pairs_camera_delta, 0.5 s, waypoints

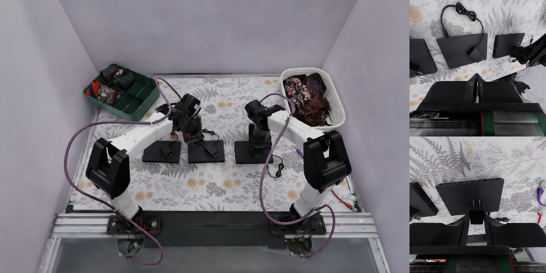R 219 53 1001, 8 34 94, 100 3 -9, 32. L -8 28 947, 42 26 87, 90 -22 -37, 0. Camera 950, -2 -52 -85

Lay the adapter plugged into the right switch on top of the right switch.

R: position x=-16 y=-6 z=+15 rotation rx=+2.4 ry=-4.6 rz=-1.8 grip=-32 | L: rotation rx=-0.1 ry=+0.0 rz=+0.0
